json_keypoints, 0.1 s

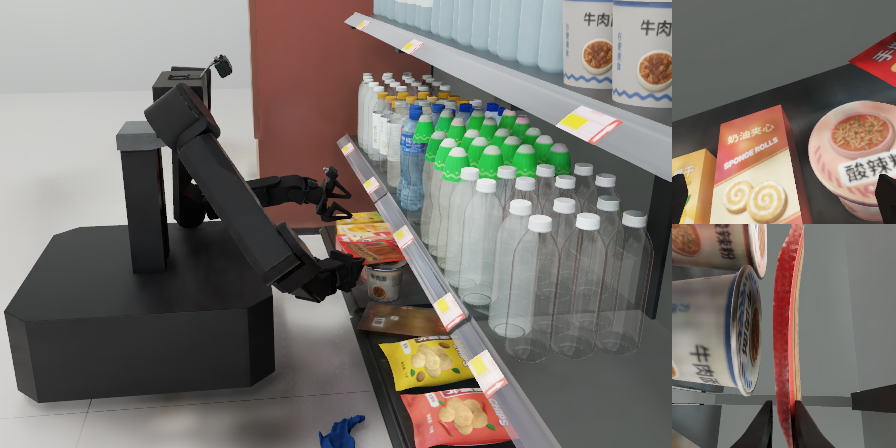R 433 -58 154, 72 69 -4, 3 2 100, 11. L 442 227 217, 93 0 -36, -12 -95 -30, 99. Camera 129 -1758 892, 13 93 -34, 99 -14 0
{"right": {"points": [345.8, -140.7, 158.1, 432.2, -58.4, 138.0, 433.2, -57.7, 169.2]}, "left": {"points": [330.5, 227.2, 260.7, 435.3, 170.4, 199.5, 449.6, 283.1, 235.3]}}

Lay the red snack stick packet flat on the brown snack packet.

{"right": {"points": [339.2, -162.7, 161.1, 429.5, -84.2, 147.0, 430.3, -84.1, 166.9]}, "left": {"points": [329.4, 228.5, 258.6, 434.2, 171.7, 197.3, 448.5, 284.3, 233.1]}}
